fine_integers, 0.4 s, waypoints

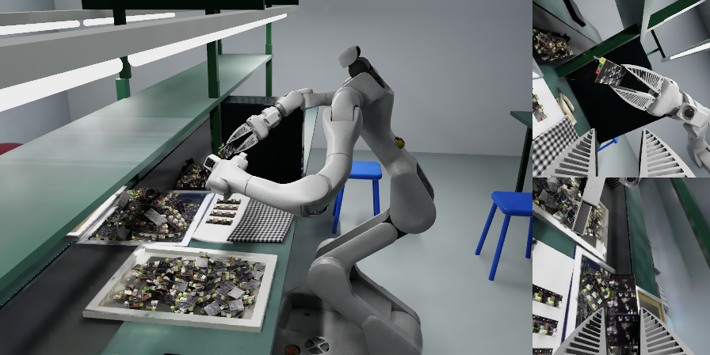R 467 -55 291, 56 70 -45, 58 5 81, 37. L 390 78 273, 13 -98 -12, -41 -16 90, 51. Base. Camera -161 1709 841, 25 -90 -34, -96 -27 0
46694,-5470,29066,13601,21801,15752,3746,39003,7816,27283,16883,-2652,4356,5144,0,0,0

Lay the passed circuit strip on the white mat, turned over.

39292,-6039,33716,7856,24454,16387,3291,36046,6494,30532,14622,-2300,2476,5232,-3,0,-4
